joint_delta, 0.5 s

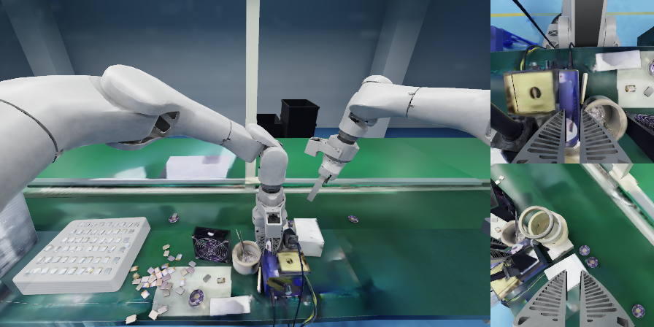R joints 26 -48 -95 -84 43 -65 54, 470 -220 218, 15 22 -96, 82 -57 0, 23. L joints -33 4 127 -73 -11 -29 -57, 325 -49 103, -3 -1 -100, 1 100 -1, 24. Base. Camera -123 27 652, 89 0 -46, 0 -100 0

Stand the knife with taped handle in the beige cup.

L482520495516484480481502 B500500500
